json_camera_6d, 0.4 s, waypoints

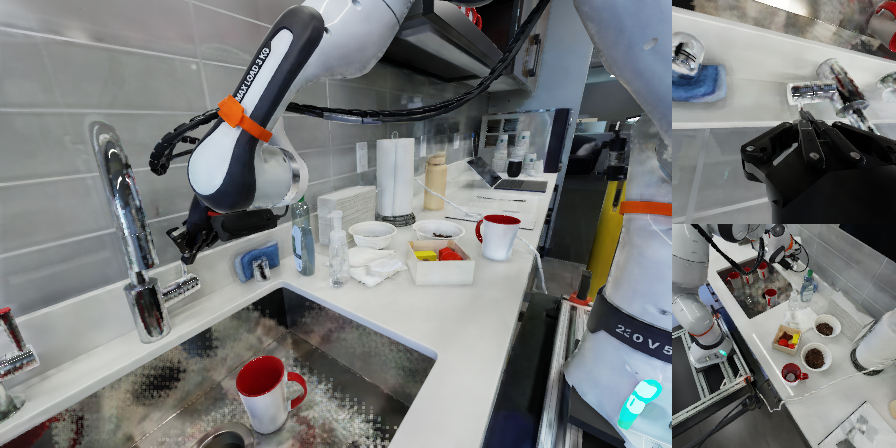R -305 70 555, -54 76 38, -41 15 -90, 0. Camera 354, -5 -95 -32
{"arm": {"position": [-0.305, 0.070, 0.555], "rotation": [0.736, 0.637, -0.228, -0.411, 0.154, -0.898], "gripper": 0.000}}

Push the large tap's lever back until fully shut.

{"arm": {"position": [-0.331, 0.076, 0.572], "rotation": [0.743, 0.630, -0.229, -0.409, 0.155, -0.899], "gripper": 0.000}}
